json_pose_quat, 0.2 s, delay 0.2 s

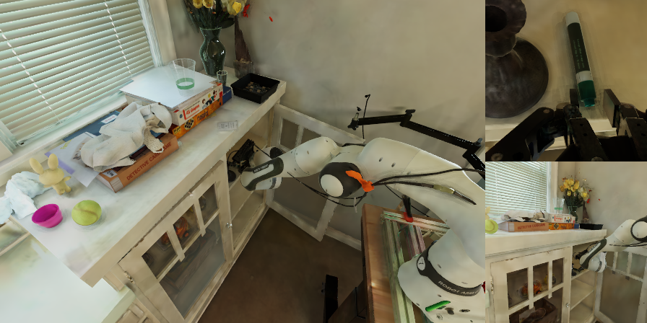R 696 -472 22, 56 -38 -73, -32 -92 24, 32. Camera 427 396 932, 21 -69 -69, -96 -29 0
{"arm": {"position": [0.696, -0.472, 0.022], "rotation": [0.167, 0.924, -0.113, 0.325], "gripper": 0.032}}

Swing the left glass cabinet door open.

{"arm": {"position": [0.649, -0.454, 0.049], "rotation": [0.175, 0.932, -0.087, 0.307]}}
